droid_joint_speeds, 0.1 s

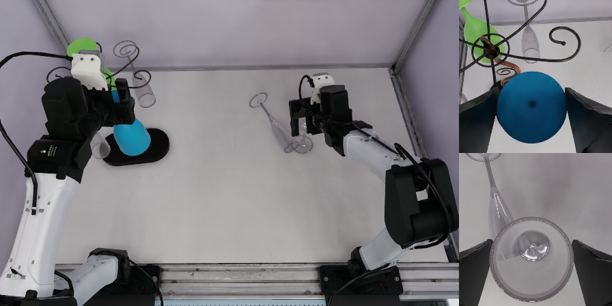R joints 13 91 56 -1 0 0, 422 -205 133, 79 18 -58, 23 -97 0, 90. L joints -5 59 69 -31 -1 0, 324 279 347, 94 -7 -34, -7 -100 1, 75. Camera -184 2 958, 51 2 -86, 0 -100 -3

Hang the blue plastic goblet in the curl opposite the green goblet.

[0.00, 0.00, 0.00, -0.01, -0.03, 0.00, 0.36, 0.00, -0.05, -0.06, 0.10, 0.00, 0.01, 0.00]
